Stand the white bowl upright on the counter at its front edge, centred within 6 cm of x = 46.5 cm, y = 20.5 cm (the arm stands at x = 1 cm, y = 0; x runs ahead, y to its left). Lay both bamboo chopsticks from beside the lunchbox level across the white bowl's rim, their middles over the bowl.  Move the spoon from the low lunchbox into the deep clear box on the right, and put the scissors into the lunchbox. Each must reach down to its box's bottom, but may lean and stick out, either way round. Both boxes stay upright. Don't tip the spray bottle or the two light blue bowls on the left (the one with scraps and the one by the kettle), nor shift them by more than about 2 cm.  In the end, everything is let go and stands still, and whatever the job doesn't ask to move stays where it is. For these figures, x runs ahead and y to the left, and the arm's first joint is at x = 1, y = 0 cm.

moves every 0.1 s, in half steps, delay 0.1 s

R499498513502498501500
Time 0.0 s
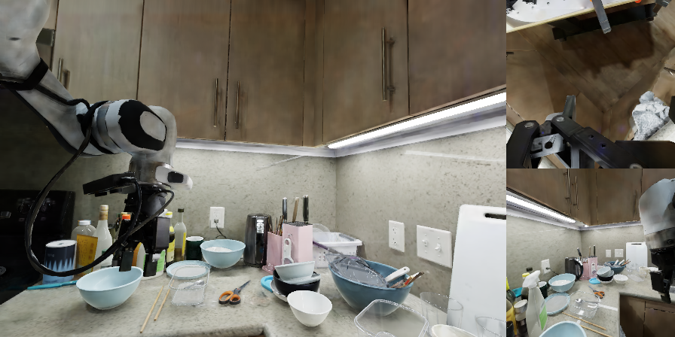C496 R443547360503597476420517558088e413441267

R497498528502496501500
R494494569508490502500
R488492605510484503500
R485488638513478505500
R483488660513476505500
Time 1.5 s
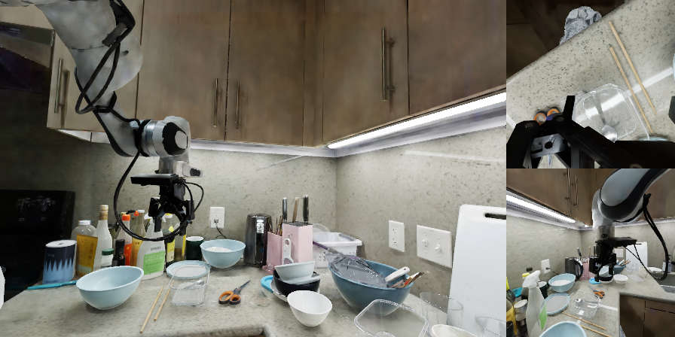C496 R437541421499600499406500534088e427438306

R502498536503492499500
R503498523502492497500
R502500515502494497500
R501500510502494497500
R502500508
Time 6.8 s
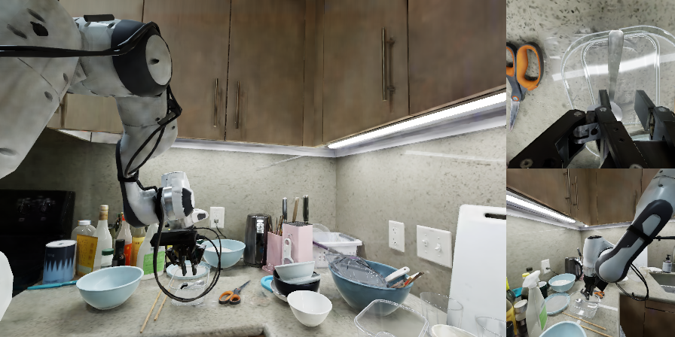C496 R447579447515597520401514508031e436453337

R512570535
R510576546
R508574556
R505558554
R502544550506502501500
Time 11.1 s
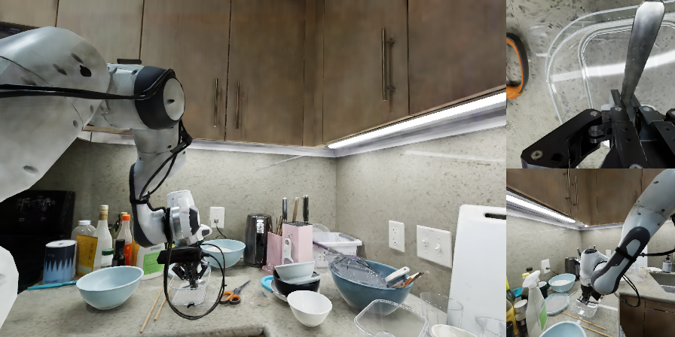C496 R449593455515597520401514508009e438461346

R499392483
R502384478
R505390473493500503491
R536410452492502505491
R566428432491506507491
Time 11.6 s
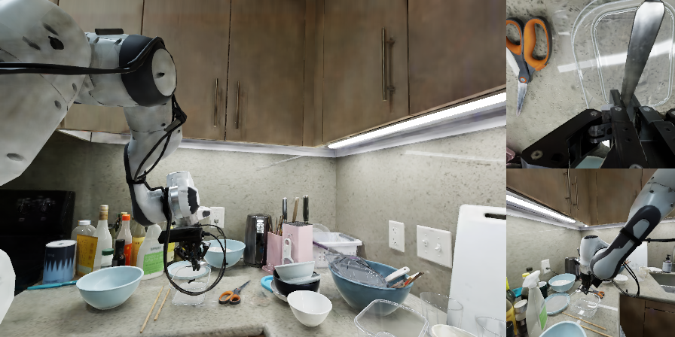C496 R451574454517596522402515510009e437453338

R603446410491512511491
R624456395490518513491
R631462390490520513491
R631464390490522513491
R628464392492522514491
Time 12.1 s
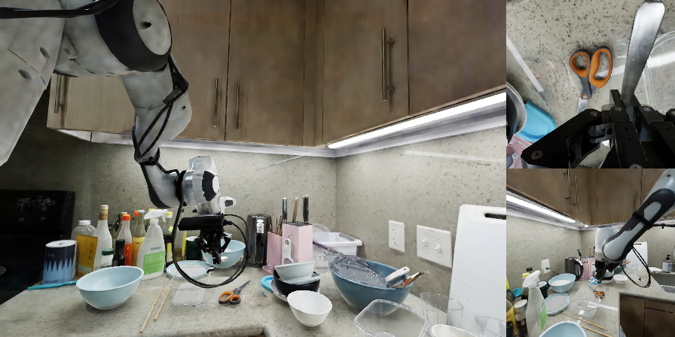C496 R476565437516597516404512524009e440447326

R627464397492522514491
R629468402493520515491
R633472407493520515491
R635480415493520515491
R638484422493520515491
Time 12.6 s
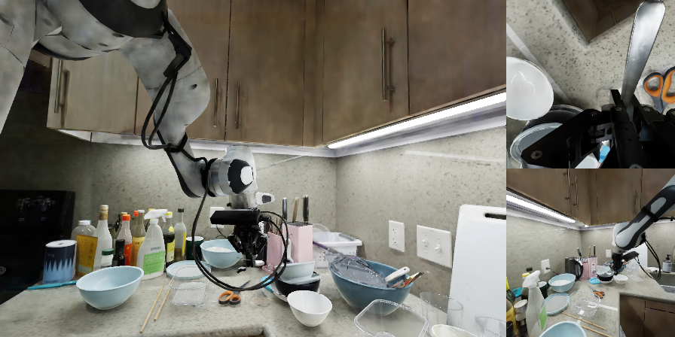C496 R504559417514599510409509541009e443444318

R640490434496520514491
R645494445496520514491
R653504454495520516491
R660514463497520517491
R666524471497520517491
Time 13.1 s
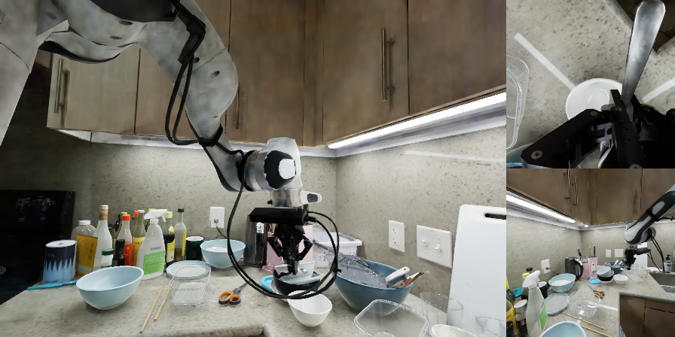C496 R532557401511599505418507556009e451446317

R669530478497520517491
R671536483497520517491
R673538487497520517491
R669540490499520518491
R668540491499518518491
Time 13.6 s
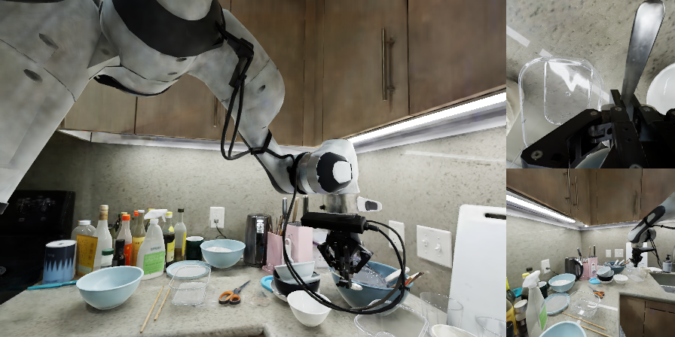C496 R563560390507600500429505570009e466455323

R640538500501512514491
R614536508502506513491
R578534518504498512491
R551530524505494510491
R528524526507494509491
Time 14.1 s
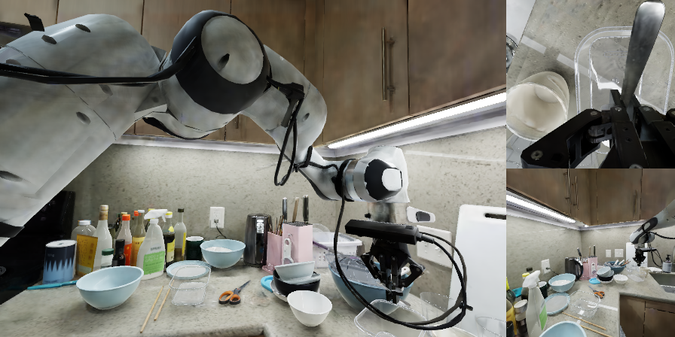C496 R583564385503600497436504576009e479468327

R512518526507492509491
R504514524507492509491
R499512521505492510491
R498512520505492510491
R498514520505492510491
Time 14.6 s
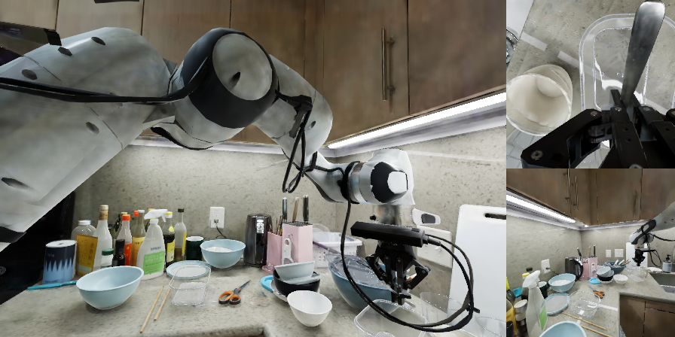C496 R584565386503600498435503576009e482472328

R502512515505494508491
R506508513503496502491
R507502509
R501496505
R498494503
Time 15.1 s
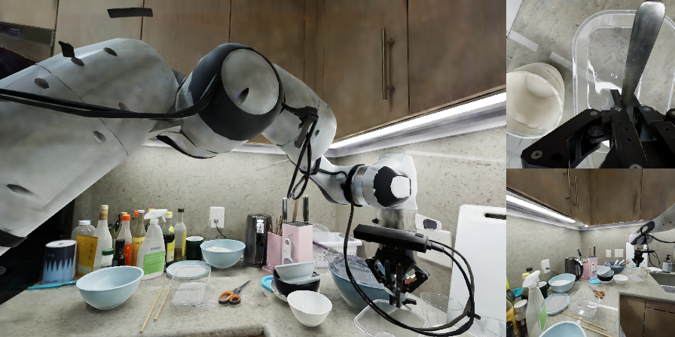C496 R585567388500600499433500574009e483474329

R497494501
R497496498
R496498495
R496498495
R495498497
R495498497
R495498497
R495498497
R495498497
R495498497
R495498497
R497500498
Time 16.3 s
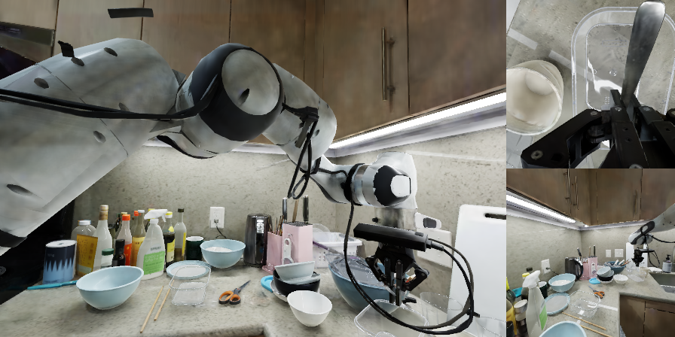C496 R585566389500600500433500574009e483474329

hold
hold
hold
hold
hold
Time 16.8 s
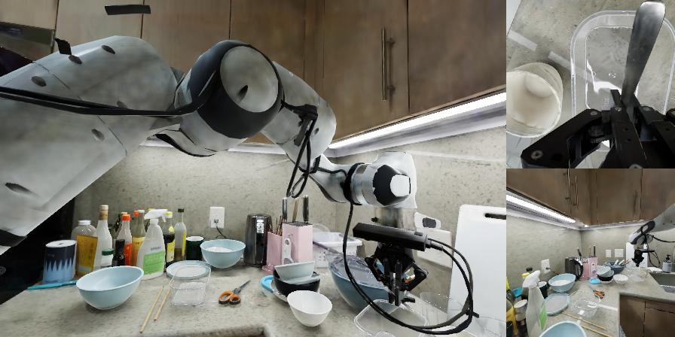C496 R584567388500600500433500574009e483474329

R497516501
R492530502
R484564504500502500491
R483590506
R487598506
R496596507
R505580508
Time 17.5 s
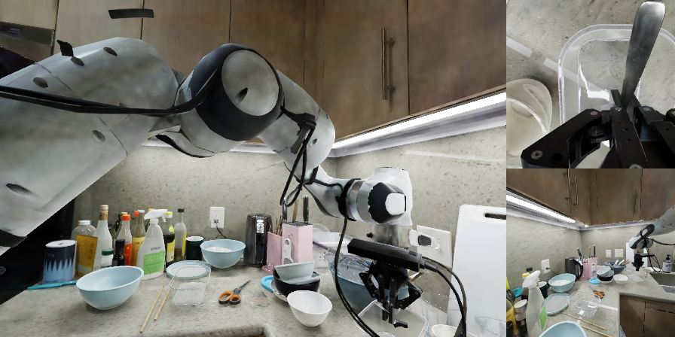C496 R580579388498600499432499574009e483475329

R511566509500504496491
R515550509503504495491
R516540512503504495491
R514530511502504497491
R514524511
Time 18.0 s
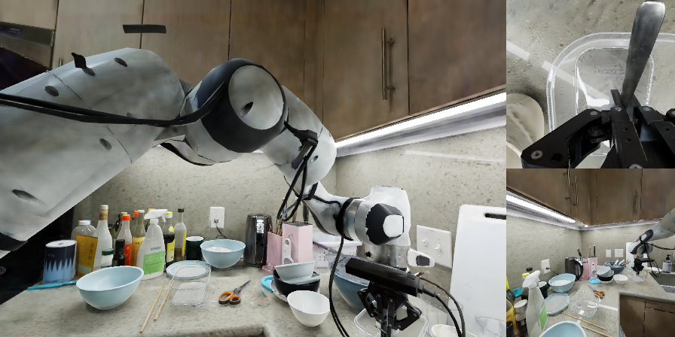C496 R579588387498600499433500574009e484477330

R514518511
R516514512503504495491
R516514512503504495491
R516514512
R514514511
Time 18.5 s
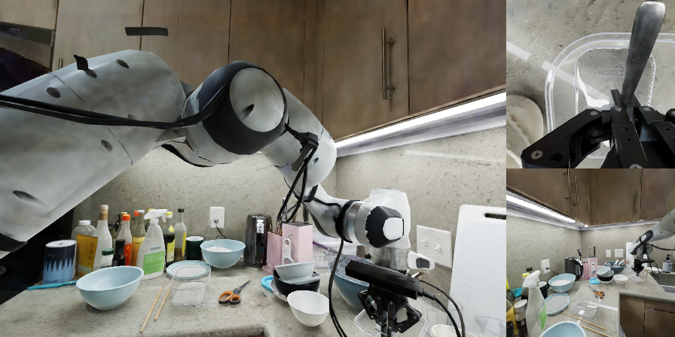C496 R580589387499600499433500574009e485478331

R513512510
R509508508
R508504507
R507498504
R505496503
